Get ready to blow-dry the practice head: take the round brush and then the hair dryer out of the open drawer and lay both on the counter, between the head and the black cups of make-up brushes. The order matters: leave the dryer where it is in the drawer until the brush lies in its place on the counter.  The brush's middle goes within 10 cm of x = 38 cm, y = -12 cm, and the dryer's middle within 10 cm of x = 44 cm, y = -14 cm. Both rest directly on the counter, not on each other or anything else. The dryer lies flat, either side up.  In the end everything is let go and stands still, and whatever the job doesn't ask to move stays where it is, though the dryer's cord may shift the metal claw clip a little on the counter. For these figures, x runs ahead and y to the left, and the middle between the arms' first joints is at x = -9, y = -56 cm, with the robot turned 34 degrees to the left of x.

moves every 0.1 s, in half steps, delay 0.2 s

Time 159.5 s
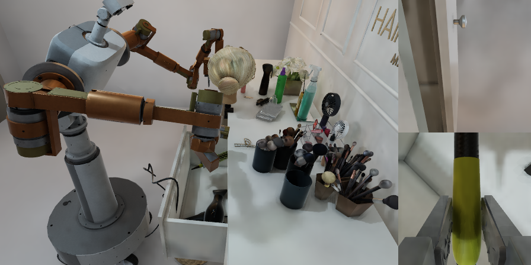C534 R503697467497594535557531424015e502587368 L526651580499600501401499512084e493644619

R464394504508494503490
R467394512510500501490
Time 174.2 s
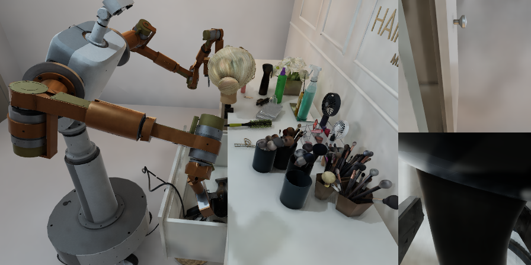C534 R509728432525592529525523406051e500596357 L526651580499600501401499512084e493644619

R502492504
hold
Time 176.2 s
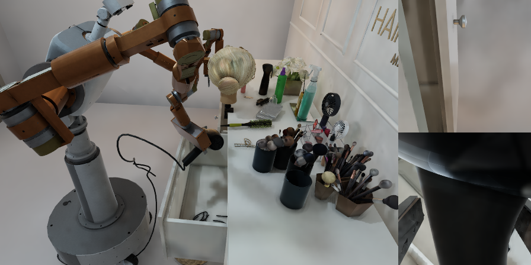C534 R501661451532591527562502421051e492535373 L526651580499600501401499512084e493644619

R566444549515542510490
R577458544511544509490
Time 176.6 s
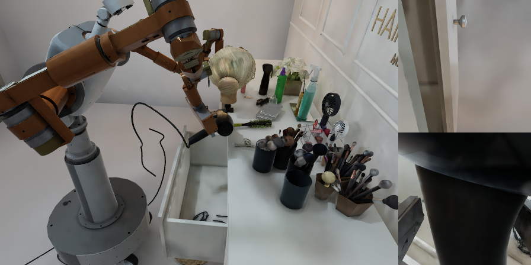C534 R513647462532591528536516408051e491533372 L526651580499600501401499512084e493644619

R604484533506542503490
R606490529506540501490
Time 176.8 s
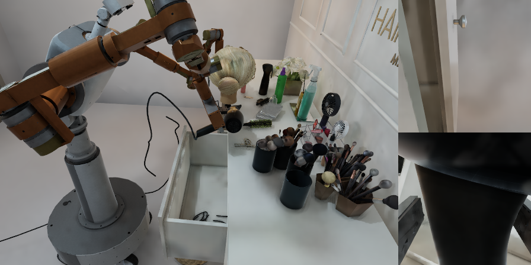C534 R524644466534591525519520404051e492535375 L526651580499600501401499512084e493644619

R607498525504536502490
R609504522504530502490
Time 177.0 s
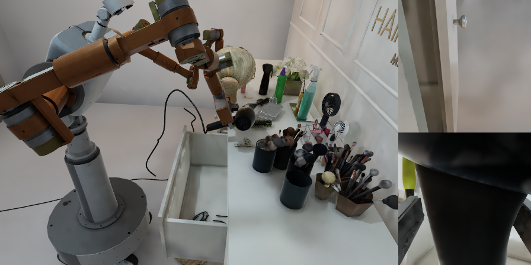C534 R535642469537590521503522402051e493538380 L526651580499600501401499512084e493644619

R602518517504526502490
R596530514502522502490
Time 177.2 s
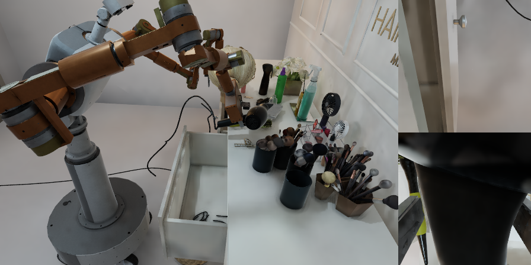C534 R548642472539590518490523403051e495543385 L526651580499600501401499512084e493644619

R575538506502516502490
R556544500500512502490
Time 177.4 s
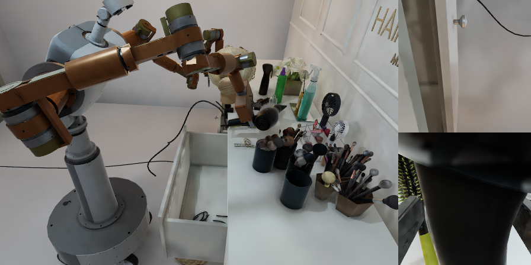C534 R559644473541590515481525405051e496549390 L526651580499600501401499512084e493644619

R540542496498508502490
R528536495500506500490
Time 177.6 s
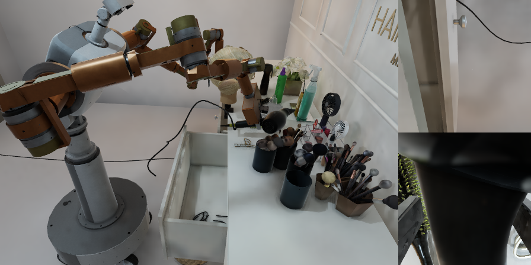C534 R566648473541590513476525406051e497555394 L526651580499600501401499512084e493644619

R516530496
R510524499
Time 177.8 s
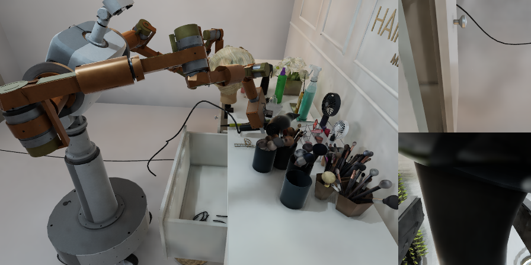C534 R570653473541591512473524407051e497560397 L526651580499600501401499512084e493644619

R506520501
R502518502
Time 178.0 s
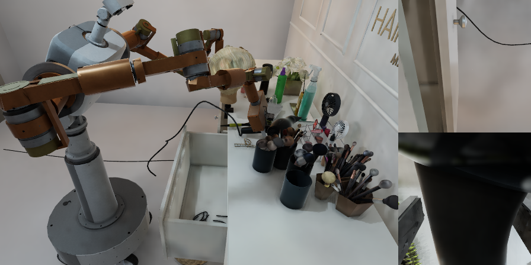C534 R572656472541591511472524407051e498562397 L526651580499600501401499512084e493644619

R500516502
R502514500
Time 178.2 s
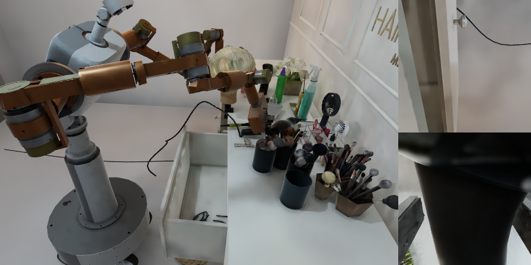C534 R572658473541591511472524407051e498564398 L526651580499600501401499512084e493644619

R502508500
hold
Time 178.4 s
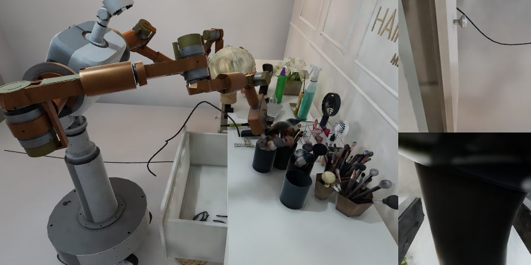C534 R572659473541591512472524407051e498565398 L526651580499600501401499512084e493644619

hold
hold
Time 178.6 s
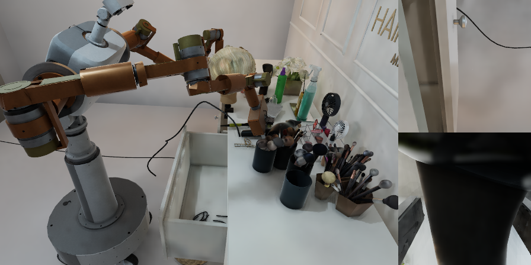C534 R572660473541591512472524407051e498566398 L526651580499600501401499512084e493644619

R500498500500500500516
R500498500500500500516
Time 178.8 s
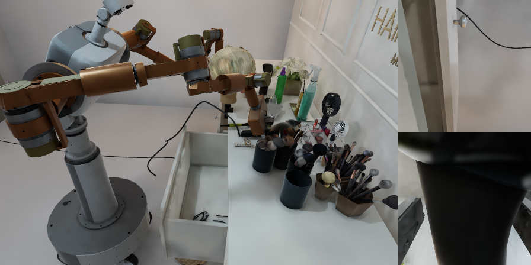C534 R572660473541591512472524407051e498566398 L526651580499600501401499512084e493644619

R500500500500500500509
hold
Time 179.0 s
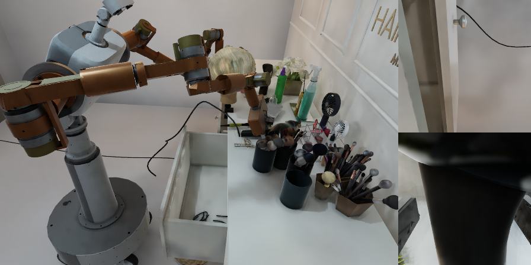C534 R573660473541590512472525407062e498565398 L526651580499600501401499512084e493644619

hold
hold
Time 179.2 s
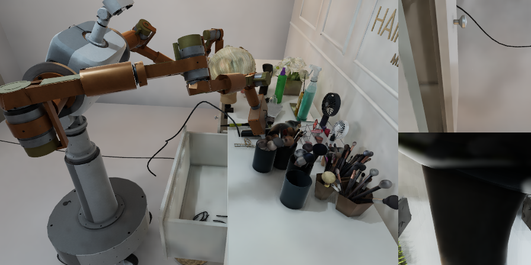C534 R573659473541590512472525407066e498565398 L526651580499600501401499512084e493644619

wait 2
R490478497
R481456494
R479446492
R475444493
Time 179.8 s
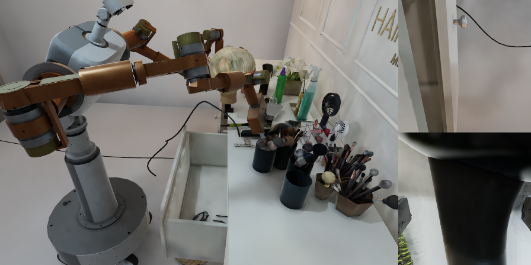C534 R571657473541590512473525407066e498563397 L526651580499600501401499512084e493644619

R464450482504500500500
R453460471
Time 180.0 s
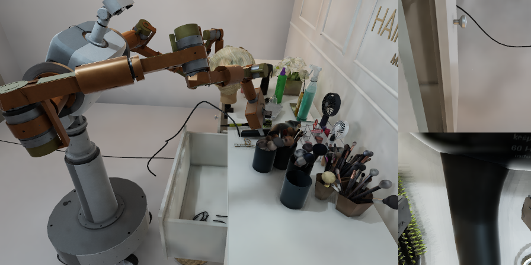C534 R568651473541590512473525407066e497557395 L526651580499600501401499512084e493644619

R437454460506500499500
R423444458510500499500
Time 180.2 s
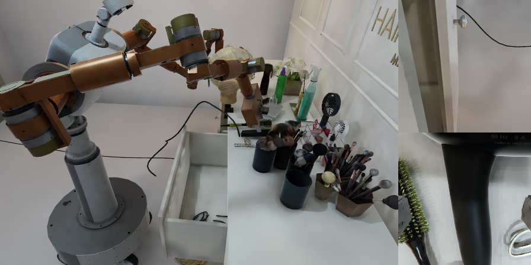C534 R563646470541590514473526408066e497551390 L526651580499600501401499512084e493644619

R421438454510500499500
R420440452510500497500
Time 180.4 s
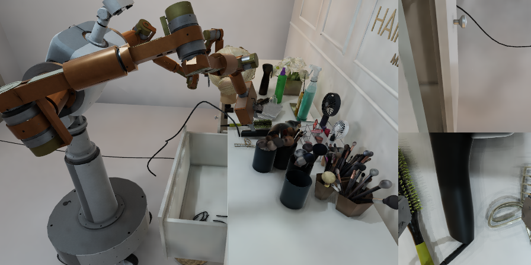C534 R555641466541590516472529408066e495544383 L526651580499600501401499512084e493644619

R431446457508500497500
R440452462506498499500
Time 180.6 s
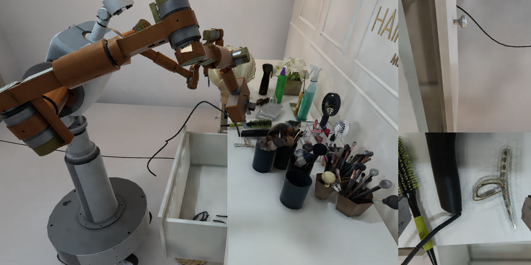C534 R546635461541589519472533410066e492536374 L526651580499600501401499512084e493644619

R449462471506500499500
R459470476506500499500
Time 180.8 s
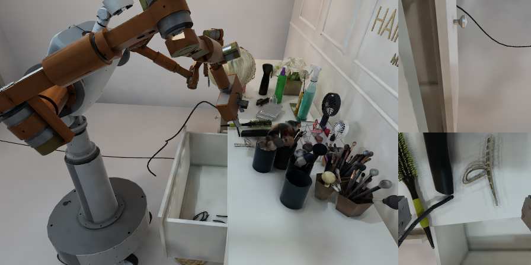C534 R539630457542588522473535410066e489529368 L526651580499600501401499512084e493644619

R481482488
R498494496
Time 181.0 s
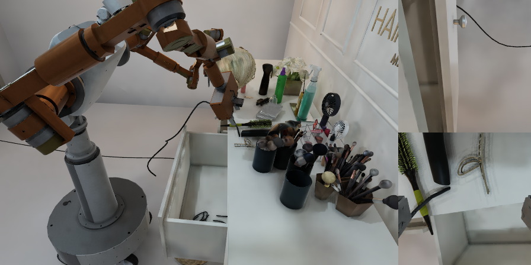C534 R534626454542588524473537411066e486525363 L526651580499600501401499512084e493644619

hold
hold
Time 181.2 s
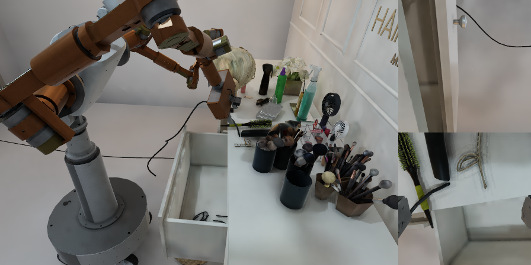C534 R532624453542587525473538412066e485524360 L526651580499600501401499512084e493644619

hold
hold
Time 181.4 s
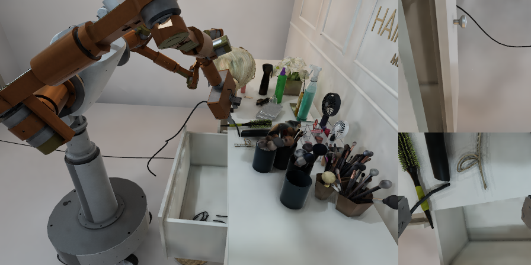C534 R532624453542587525473538412066e485524360 L526651580499600501401499512084e493644619

hold
hold
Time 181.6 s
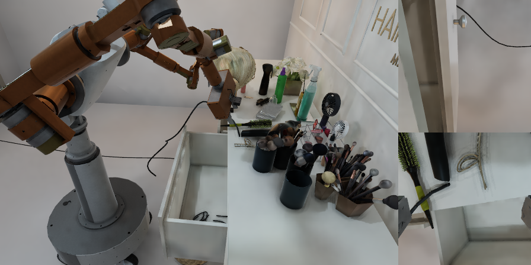C534 R532624453542587525473538412066e485524360 L526651580499600501401499512084e493644619

hold
hold
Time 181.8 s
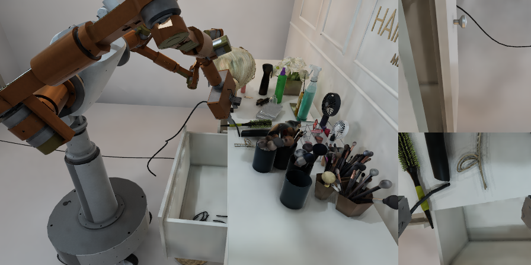C534 R532624453542587525473538412066e485524360 L526651580499600501401499512084e493644619

hold
hold
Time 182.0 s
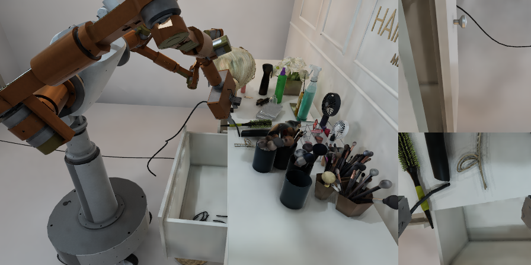C534 R532624453542587525473538412066e485524360 L526651580499600501401499512084e493644619

hold
hold
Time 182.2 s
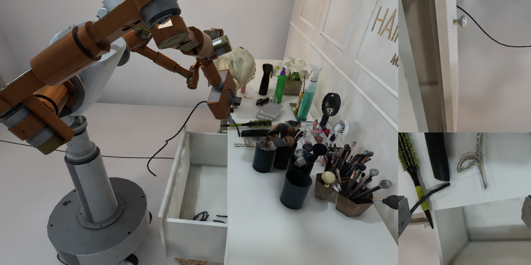C534 R532624453542587525473538412066e485524360 L526651580499600501401499512084e493644619

hold
hold
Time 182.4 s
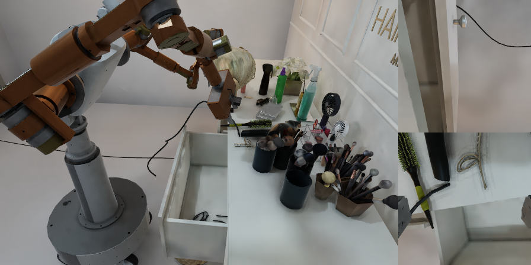C534 R532624453542587525473538412066e485524360 L526651580499600501401499512084e493644619

done
